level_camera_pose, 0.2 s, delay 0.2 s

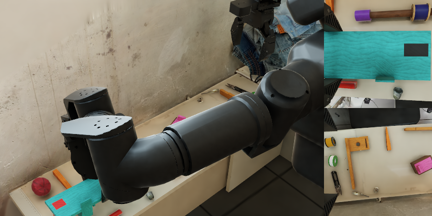R 277 684 1154, -9 100 0, -58 -5 81, 108. L -175 858 743, -4 100 -3, 65 0 -76, 82. Camera 904, 0 61 79, 100 0 0
R569671538491600500442495581108 L456714436496600497565500424082

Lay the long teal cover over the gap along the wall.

R563672533490599487449506586095 L457707437495600500563503423062
